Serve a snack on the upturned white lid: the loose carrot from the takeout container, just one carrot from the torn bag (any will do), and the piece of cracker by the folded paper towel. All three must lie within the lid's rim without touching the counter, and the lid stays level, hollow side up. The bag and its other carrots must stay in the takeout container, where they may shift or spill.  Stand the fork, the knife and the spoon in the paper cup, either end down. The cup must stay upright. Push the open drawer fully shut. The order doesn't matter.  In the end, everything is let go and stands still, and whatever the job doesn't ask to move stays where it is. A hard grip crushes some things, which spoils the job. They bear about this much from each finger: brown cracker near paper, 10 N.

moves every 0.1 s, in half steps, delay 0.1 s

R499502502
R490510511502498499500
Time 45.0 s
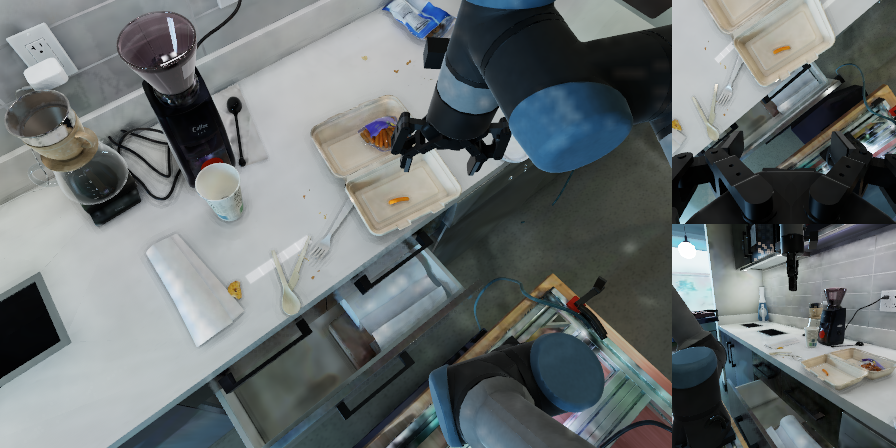C564 R536634337499600500600501495085

R481524522505496497500
R469538531509492496500
R458552538511490495500
R445564541513488495500
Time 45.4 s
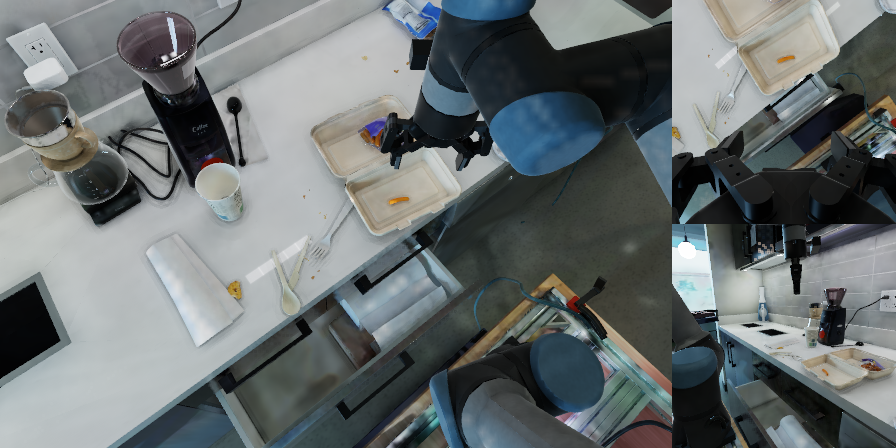C564 R531639342501600506600499499085

R434576542515486494500
R423584537517486494500
R414592529519484495500
R406598518520484497500
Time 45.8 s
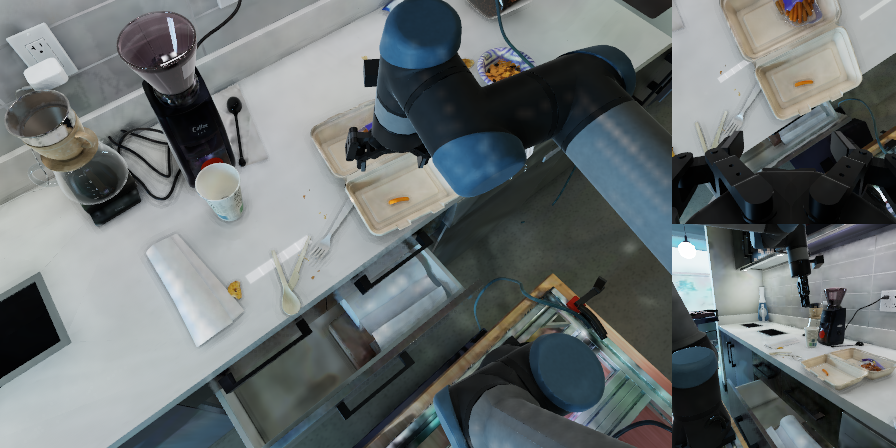C564 R518652350503598518600496508085

R401602507522482498500
R399602491523484500500
R399604477523484500500
R405602461523484502500
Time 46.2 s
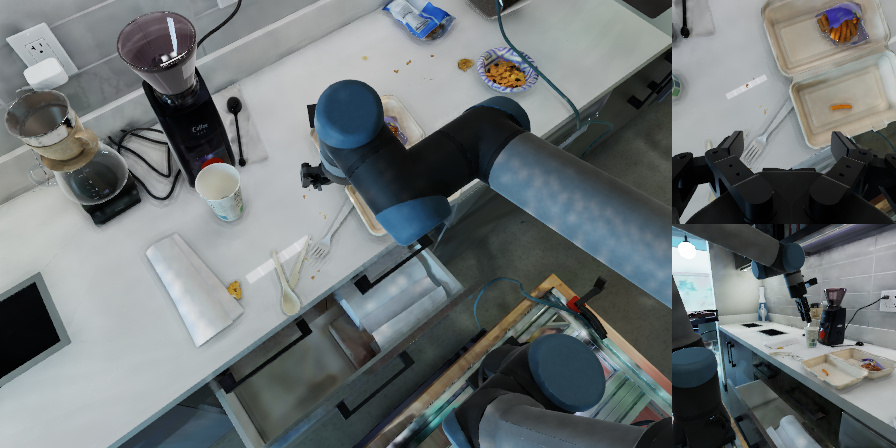C564 R499670350500594533598494517085

R410598449522484505500
R421592436522484507500
R430586429520484507500
R443578424519486508500
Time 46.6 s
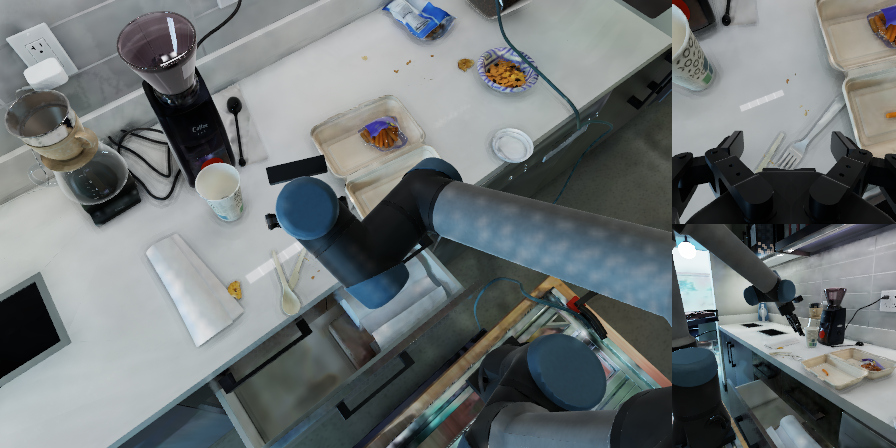C564 R483686340492588546596495527085

R453570423517488508500
R466562424515488509500
R475552428513490509500
R485542436510490508500
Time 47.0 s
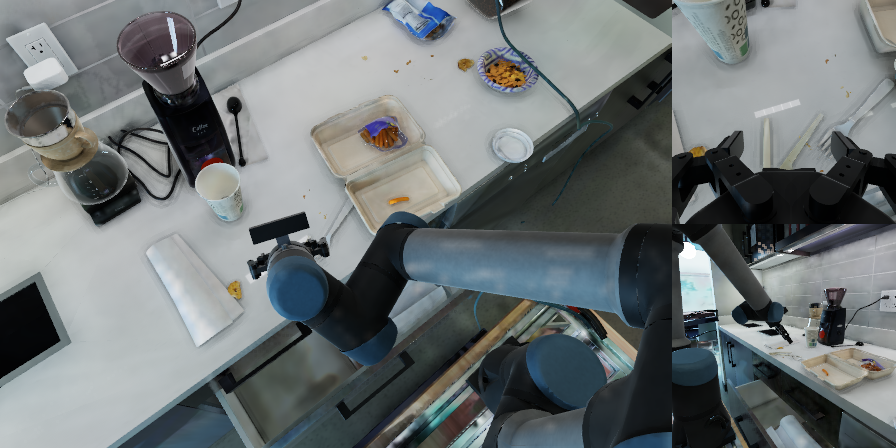C564 R475696327482582554594498534085

R492534446508494506500
R498528459507494504500
R500520475
R503512487
